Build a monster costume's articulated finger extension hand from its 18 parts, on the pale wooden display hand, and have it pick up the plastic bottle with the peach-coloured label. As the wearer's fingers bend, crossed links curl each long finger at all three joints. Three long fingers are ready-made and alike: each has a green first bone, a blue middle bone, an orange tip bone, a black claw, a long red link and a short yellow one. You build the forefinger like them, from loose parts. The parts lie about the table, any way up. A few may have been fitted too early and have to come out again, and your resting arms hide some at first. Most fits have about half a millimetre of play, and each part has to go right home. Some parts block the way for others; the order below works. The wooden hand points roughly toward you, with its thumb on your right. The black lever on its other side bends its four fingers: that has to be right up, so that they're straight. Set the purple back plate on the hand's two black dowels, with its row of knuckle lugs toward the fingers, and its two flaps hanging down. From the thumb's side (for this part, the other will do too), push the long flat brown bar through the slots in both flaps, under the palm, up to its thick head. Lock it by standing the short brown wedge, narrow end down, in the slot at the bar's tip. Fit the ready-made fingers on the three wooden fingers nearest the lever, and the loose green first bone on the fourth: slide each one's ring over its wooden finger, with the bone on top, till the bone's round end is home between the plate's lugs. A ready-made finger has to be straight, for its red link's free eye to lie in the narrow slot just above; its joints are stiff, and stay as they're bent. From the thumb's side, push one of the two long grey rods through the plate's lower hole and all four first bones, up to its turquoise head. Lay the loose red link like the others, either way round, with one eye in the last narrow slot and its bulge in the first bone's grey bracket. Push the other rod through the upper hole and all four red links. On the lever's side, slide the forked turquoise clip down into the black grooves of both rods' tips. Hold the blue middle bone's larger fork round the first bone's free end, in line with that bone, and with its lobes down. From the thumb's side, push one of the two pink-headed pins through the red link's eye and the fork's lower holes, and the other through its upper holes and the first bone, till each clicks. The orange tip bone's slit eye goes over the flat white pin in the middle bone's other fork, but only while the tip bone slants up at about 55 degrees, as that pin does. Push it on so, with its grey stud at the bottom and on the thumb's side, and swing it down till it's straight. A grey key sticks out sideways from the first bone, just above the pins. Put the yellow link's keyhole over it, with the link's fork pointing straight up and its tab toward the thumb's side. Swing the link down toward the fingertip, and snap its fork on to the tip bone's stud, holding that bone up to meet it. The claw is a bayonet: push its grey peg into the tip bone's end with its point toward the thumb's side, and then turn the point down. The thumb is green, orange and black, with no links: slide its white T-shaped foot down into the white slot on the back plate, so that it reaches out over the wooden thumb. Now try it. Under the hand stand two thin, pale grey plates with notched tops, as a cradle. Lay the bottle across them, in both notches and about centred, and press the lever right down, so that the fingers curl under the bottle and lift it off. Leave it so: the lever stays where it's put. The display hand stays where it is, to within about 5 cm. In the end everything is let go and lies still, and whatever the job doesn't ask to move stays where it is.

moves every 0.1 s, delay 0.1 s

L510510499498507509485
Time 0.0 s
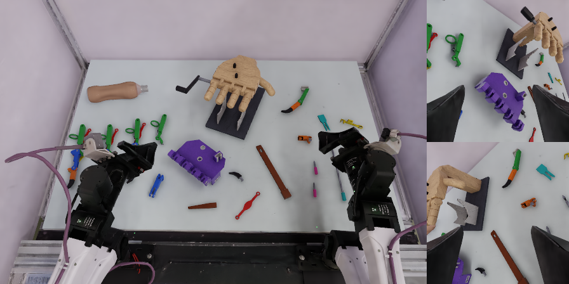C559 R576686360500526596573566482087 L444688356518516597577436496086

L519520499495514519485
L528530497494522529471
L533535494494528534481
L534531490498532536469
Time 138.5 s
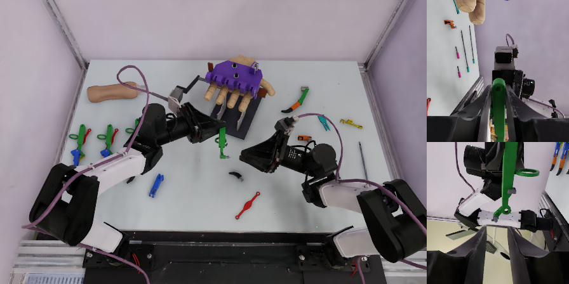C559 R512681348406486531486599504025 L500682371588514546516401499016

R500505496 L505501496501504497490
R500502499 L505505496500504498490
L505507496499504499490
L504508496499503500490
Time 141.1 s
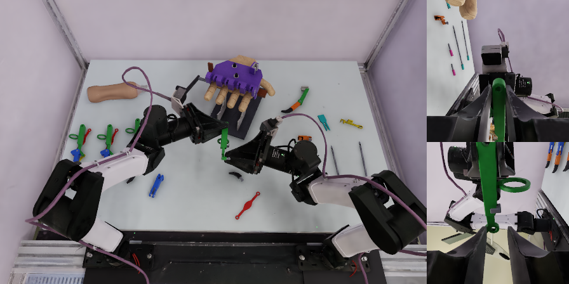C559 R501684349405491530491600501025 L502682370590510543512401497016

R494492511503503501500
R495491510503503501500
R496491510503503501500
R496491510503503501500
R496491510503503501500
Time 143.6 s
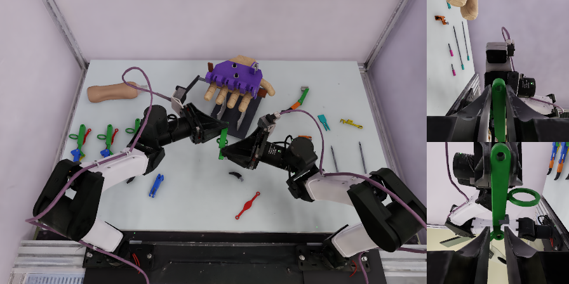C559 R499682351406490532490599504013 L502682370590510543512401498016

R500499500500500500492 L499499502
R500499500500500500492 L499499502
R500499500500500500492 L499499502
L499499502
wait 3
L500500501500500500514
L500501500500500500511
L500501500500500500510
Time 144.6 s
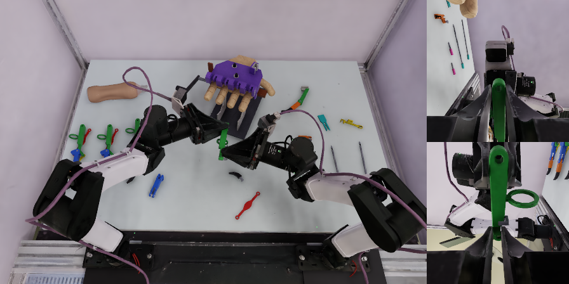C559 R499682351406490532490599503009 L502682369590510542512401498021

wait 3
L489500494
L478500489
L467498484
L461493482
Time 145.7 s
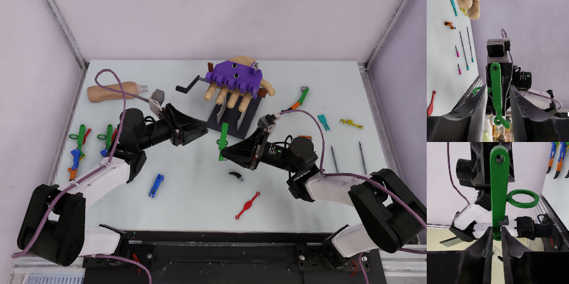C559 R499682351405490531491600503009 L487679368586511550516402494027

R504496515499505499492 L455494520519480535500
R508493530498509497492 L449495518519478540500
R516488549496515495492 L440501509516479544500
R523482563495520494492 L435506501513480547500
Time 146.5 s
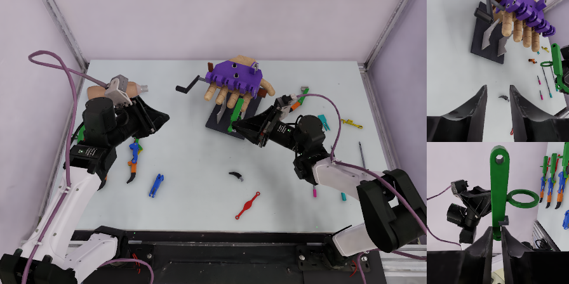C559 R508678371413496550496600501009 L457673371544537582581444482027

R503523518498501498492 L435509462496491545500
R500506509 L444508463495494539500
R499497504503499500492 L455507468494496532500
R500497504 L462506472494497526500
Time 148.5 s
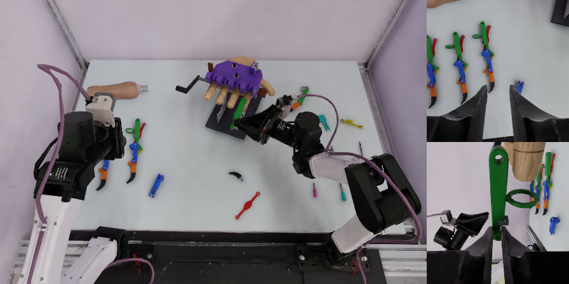C559 R510685377414500552499600498009 L432675356508555583600500491026

R503501507
R504501506
R503500504
R502499502
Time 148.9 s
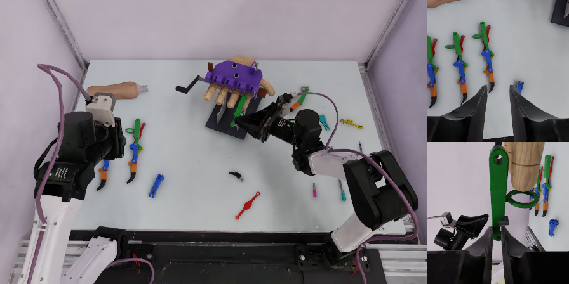C559 R510686379415500552499600498009 L432675356508555583600500491026

hold
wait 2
R501500502
R502500503
R503500504
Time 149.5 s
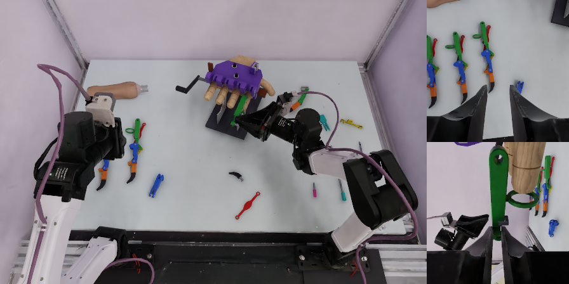C559 R510685380414500552498600498009 L432675356508555583600500491026

R503501504
R502502504
R502502504
R502502504
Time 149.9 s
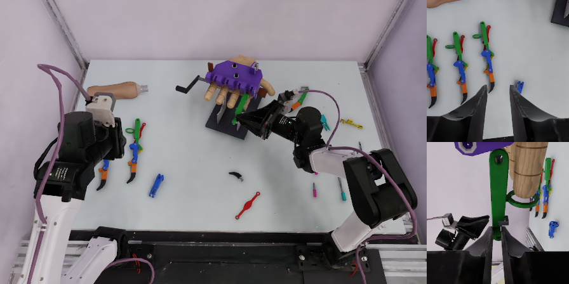C559 R511685381414500552498600498009 L432675356508555583600500491026

R502501504
R502501504
R502501505
R503501506
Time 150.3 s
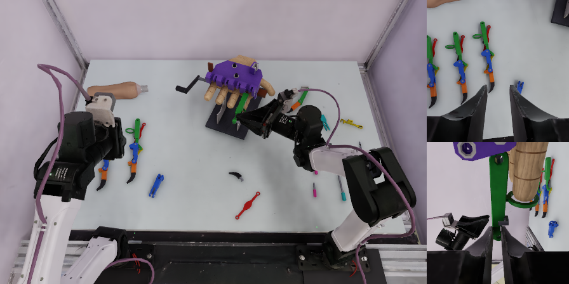C559 R511685382414499551498600498009 L432675356508555583600500491026

R503501507
R505501510
R506501512
R506501513499503500492
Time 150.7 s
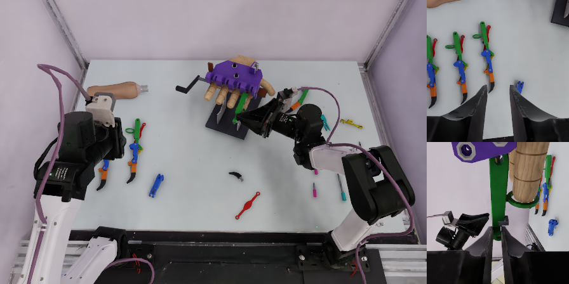C559 R511685382412499548498600498009 L432675356508555583600500491026

R500500500500500500492
R500500500500500500492
hold
hold
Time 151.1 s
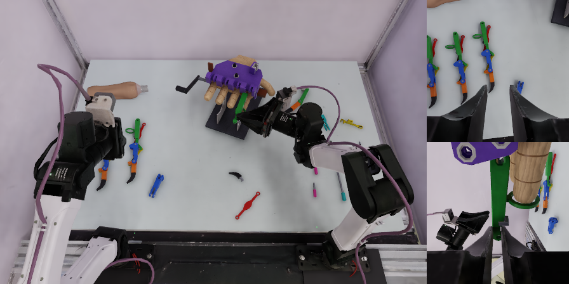C559 R511685382411499546498600498009 L432675356508555583600500491026

R499500496
R497500493
R497500492
R498501490499504500492
R498502488499507500492
R499502491499507500492
R502500496499505500492
R503500501500504500492
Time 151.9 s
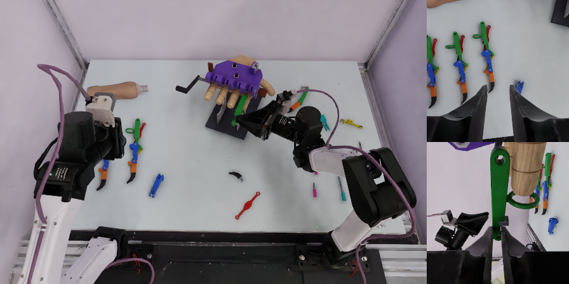C559 R511685380413500549498600498009 L432675356508555583600500491026

R503501499
R502501498
R502501498
R502501498
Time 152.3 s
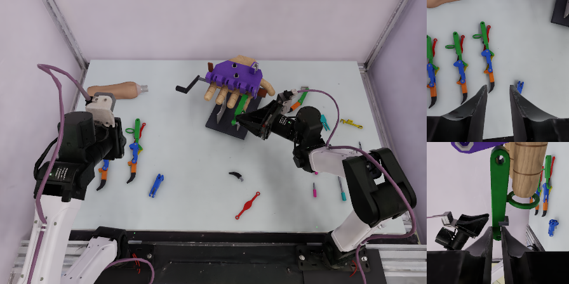C559 R511685381414500550498600498009 L432675356508555583600500491026

R502501498
R502501497
R502501497
R501500497
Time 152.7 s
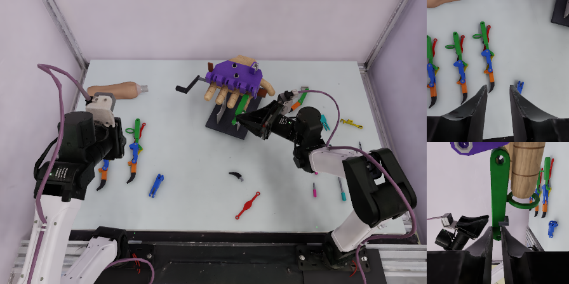C559 R511686381414500552498600498009 L432675356508555583600500491026

hold
hold
hold
hold
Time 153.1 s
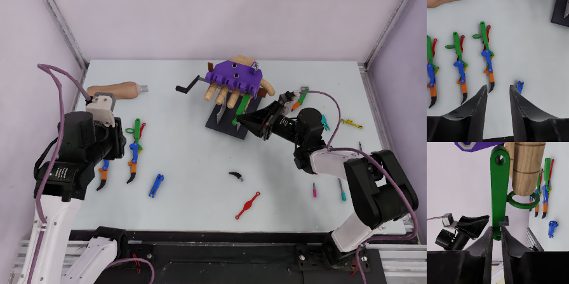C559 R512685380415500552498600498009 L432675356508555583600500491026

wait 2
R497501496
R495501494
R494500492
R494499493
R497499498
R500499504
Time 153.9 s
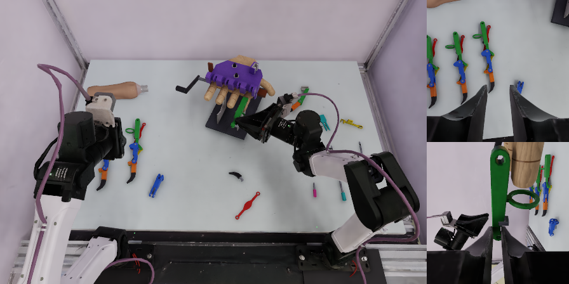C559 R510685378414500552499600498009 L432675356508555583600500491026

R501500506
R501500506
R501500506
R500500505
R499500505
R499500505
R499500505
R499500505
R499500505
R500500504
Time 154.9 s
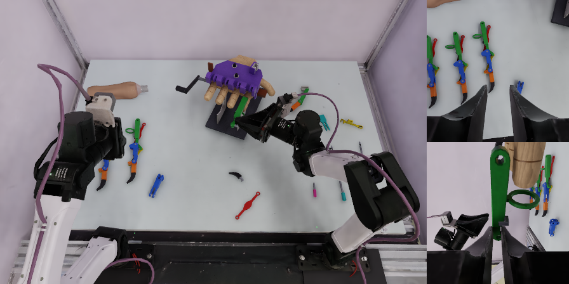C559 R510685379415500552498600498009 L432675356508555583600500491026

R500500502
hold
hold
hold
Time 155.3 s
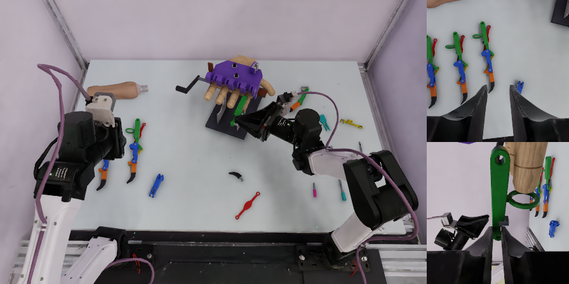C559 R510685380415500552498600498009 L432675356508555583600500491026

R501501501
R502501502
R502501503
R502501503
R501500503
R501500503
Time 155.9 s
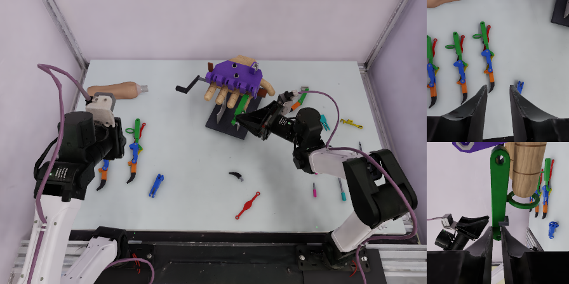C559 R511685381415500552498600498009 L432675356508555583600500491026

R501500503
R502501503
R502501502
R502502503
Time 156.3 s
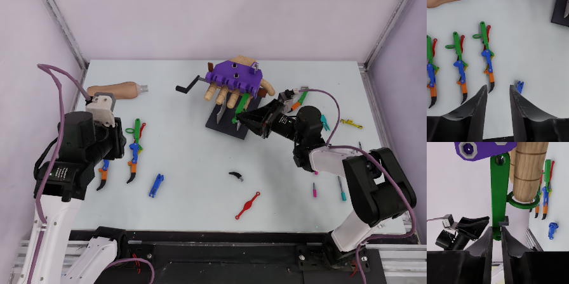C559 R511685382415499552498600498009 L432675356508555583600500491026

R501501504
R502501505
R502501507
R500500500500500500492
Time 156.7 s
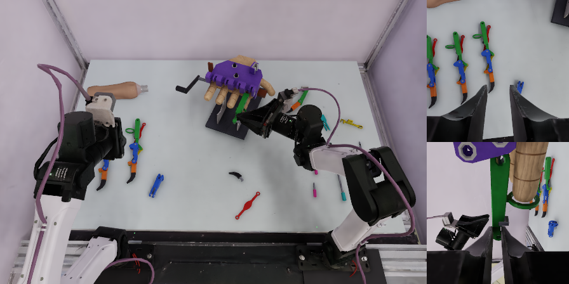C559 R512685382413499550498600498009 L432675356508555583600500491026

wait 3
R499500499
R498500498500504500492
R498500498500505500492
R499500499500507500492
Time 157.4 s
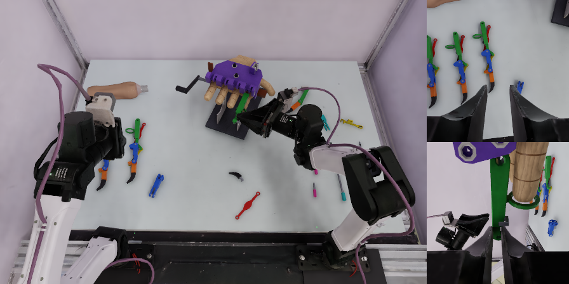C559 R512685382413499549498600498009 L432675356508555583600500491026

R500500500500506500492
R502500501500506500492
R503500502500505500492
R503500503500505500492
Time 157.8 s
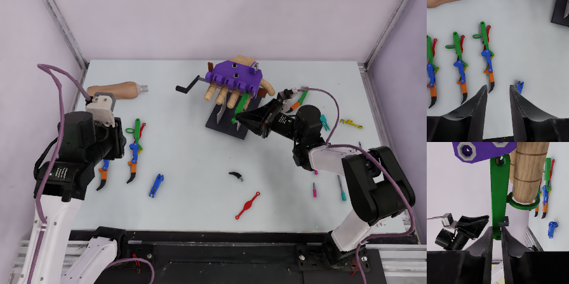C559 R511685382414499551499600499009 L432675356508555583600500491026

R504500504500505500492
R504500505500504500492
R505500506500504500492
R504500507500504500492
R504500507500504500492
R504500506500504500492
R504500506500504500492
R504500506500504500492
R504500506500504500492
R504500506500504500492
R503500506500504500492
R503500506500504500492
R503500506500504500492
R503500503500504500492
R502500501500503500492
R502500498500503500492
R501500496500503500492
R503500495500503500492
R504500494500503500492
R501501489
R501501488
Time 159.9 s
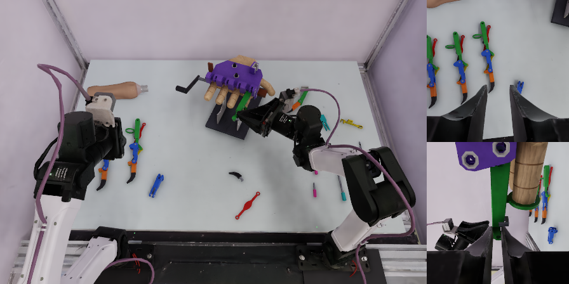C559 R512685384417499555498600499009 L432675356508555583600500491026

R500501488
R500501488
R500501488
R500501489
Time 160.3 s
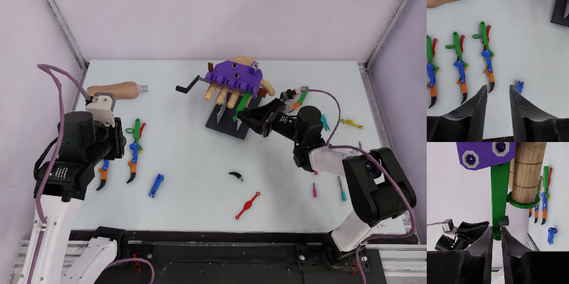C559 R513685384417499556498600499009 L432675356508555583600500491026

R498501490499496500492
R497501490499495500492
R497501490499495500492
R497501491500496500492
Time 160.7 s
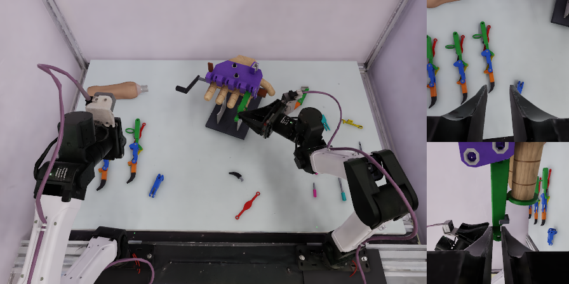C559 R513685383418499557499600499009 L432675356508555583600500491026

R497500492500496500492
R497500494500496500492
R497499498
R498499500
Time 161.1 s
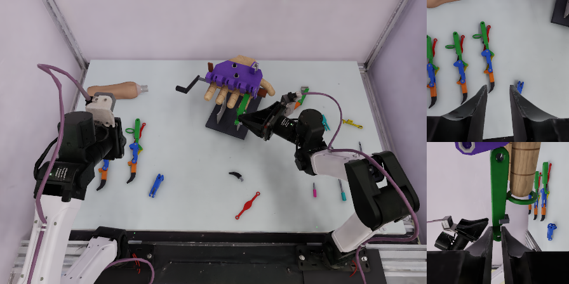C559 R513686381416500555499600498009 L432675356508555583600500491026

R499499502
R499498503
R499498503
R499498503
R500498503
R500498504
R500498503
R499498503
R499499502
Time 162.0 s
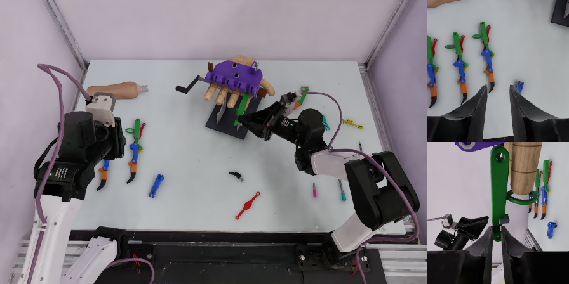C559 R513685380416500554499600499009 L432675356508555583600500491026

hold
R500501501
R500502501
R500502501
R499502498499502499492
R497502496499503498492
R497502496499503498492
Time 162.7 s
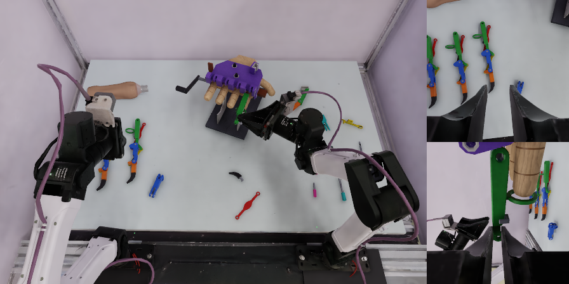C559 R513685381416499554499600499009 L432675356508555583600500491026

R496502494498504495492
R496500493499506493492
R497499494499508492492
R497500495499508491492
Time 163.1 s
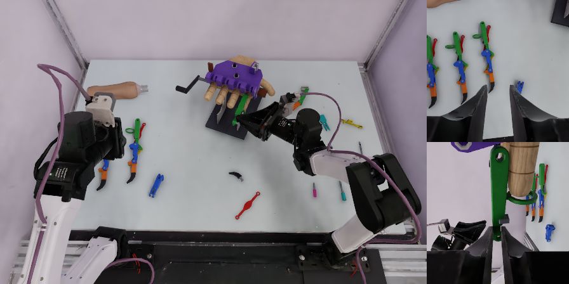C559 R511686381418503557502600497009 L432675356508555583600500491026

R500503500498506493492
R503504504498504495492
R503501503500503497492
R502499501
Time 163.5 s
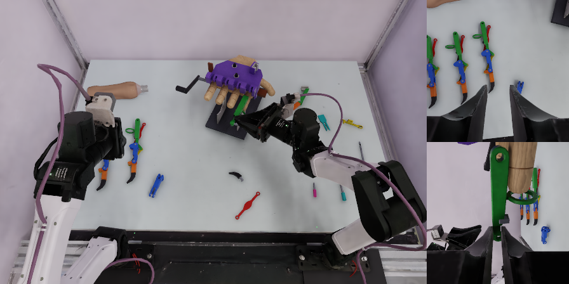C559 R511686381421509561508600495009 L432675356508555583600500491026

hold
R502498500
R502498499
R501498499
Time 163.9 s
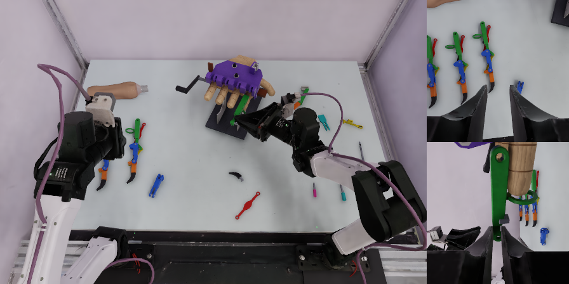C559 R511687381422509562508600496009 L432675356508555583600500491026

R501498499
R501498499
R501498499
R500498499
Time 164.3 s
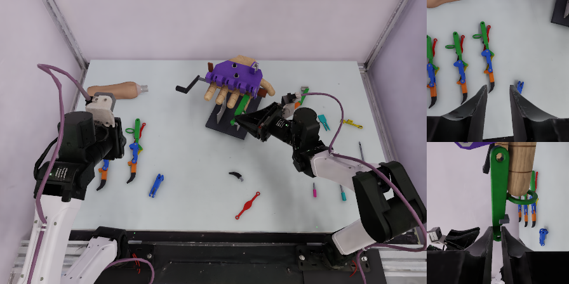C559 R511687381422510562509599496009 L432675356508555583600500491026

R500498499
R500498499
R500498499
R499499499
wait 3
R498499496
R497498494
R496498492
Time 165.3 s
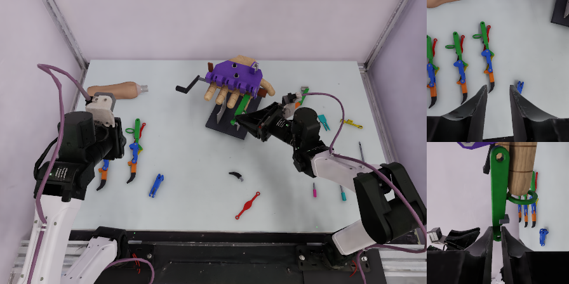C559 R511686381423510563509599496009 L432675356508555583600500491026

R497498493
R498501496
R501505500
R502507503497500499492
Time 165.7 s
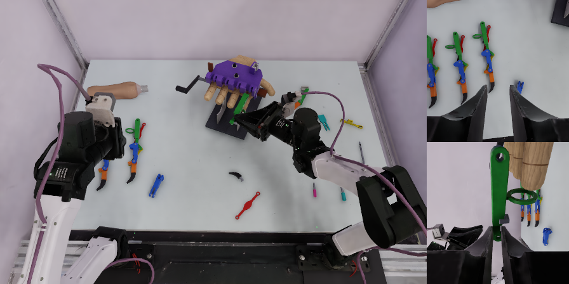C559 R510683380422508562508600498009 L432675356508555583600500491026

R501507503497500499492
R501507502497500499492
R500506502
R500506502
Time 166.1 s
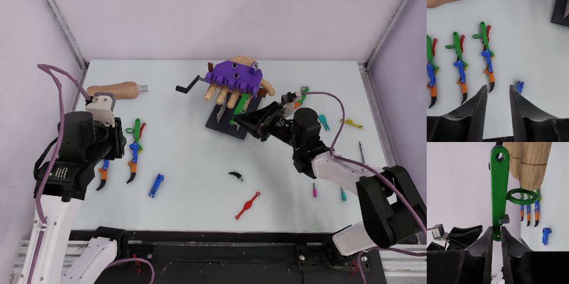C559 R510684380422508562508600498009 L432675356508555583600500491026

R500505502
R500505502
R500505502
R500504502
R500503502
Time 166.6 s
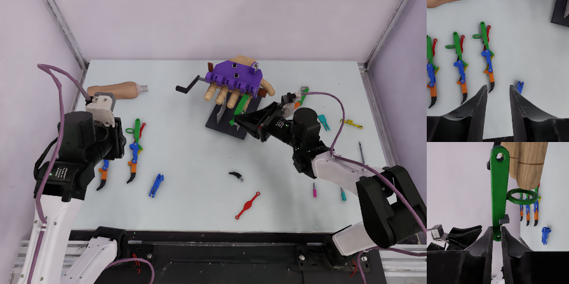C559 R510684380422509562509600497009 L432675356508555583600500491026

R500503502
R500503501
hold
hold
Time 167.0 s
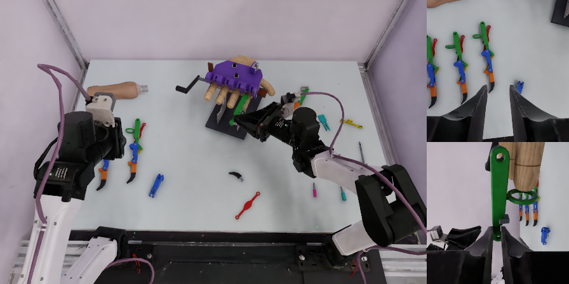C559 R510685380422510562509599496009 L432675356508555583600500491026

hold
hold
R501500499
R502500497
R502500499
R503500501
R502500501
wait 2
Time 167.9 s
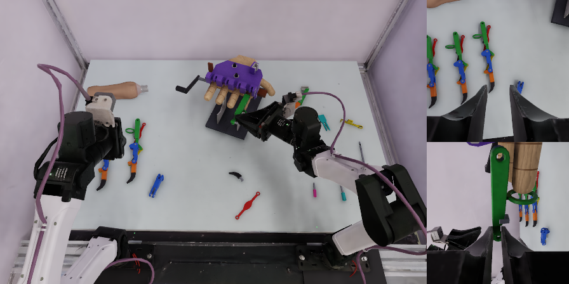C559 R511685381422510562509599496009 L432675356508555583600500491026

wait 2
R500500501
R501500502
R501499504
R502498505
R502497505
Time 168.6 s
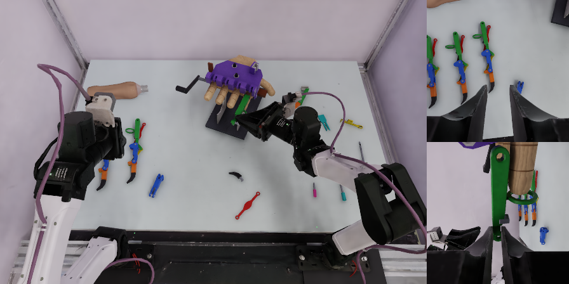C559 R511686381422510562509599495009 L432675356508555583600500491026

R502497504
R502498505
R502498505
R501499504
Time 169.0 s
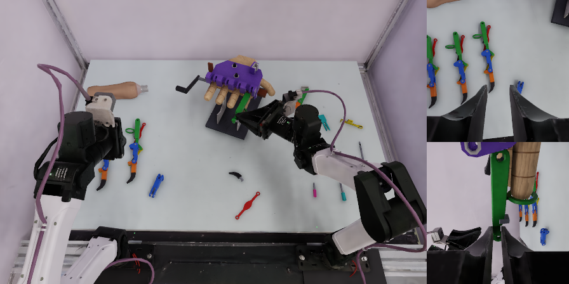C559 R512685382422510561509599495009 L432675356508555583600500491026

R501499503
R501499502
R501499502
R501499502
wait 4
R501500502
R502500503
R502500504
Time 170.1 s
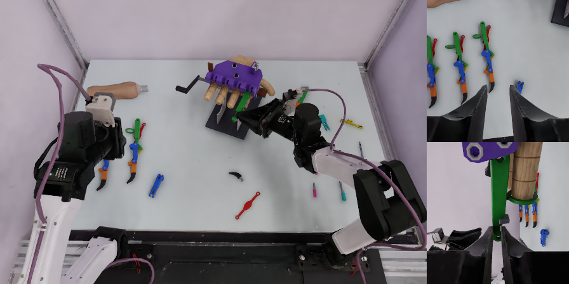C559 R512685383422510561509599495009 L432675356508555583600500491026

R502500504
R502500504500499500492
R503500505
R503500505
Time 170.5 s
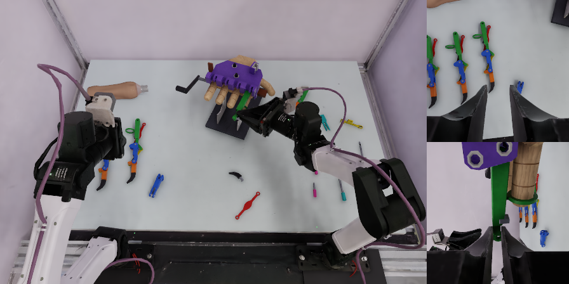C559 R513685384422510561509599496009 L432675356508555583600500491026

R503500504500498500492
R503500504
R502500504
R501500502
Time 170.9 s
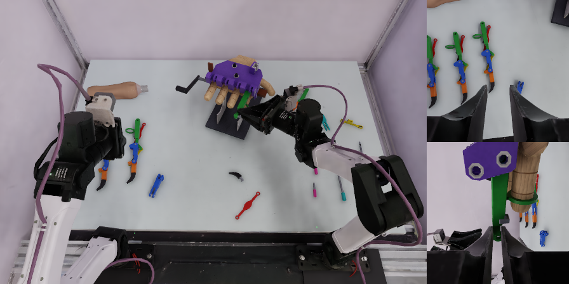C559 R513685386420510560509600496009 L432675356508555583600500491026

R501500502
R500500500
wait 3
R500500500500500500520
R500500500500500500520
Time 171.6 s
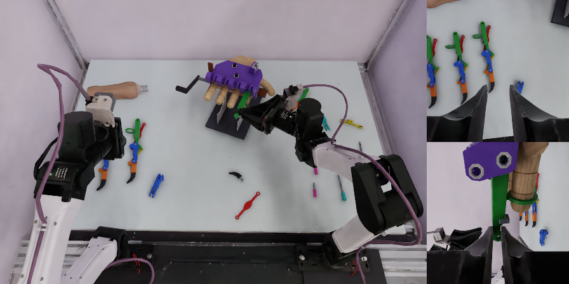C559 R513685386420510559509600496009 L432675356508555583600500491026

R500500500500500500518
hold
hold
hold
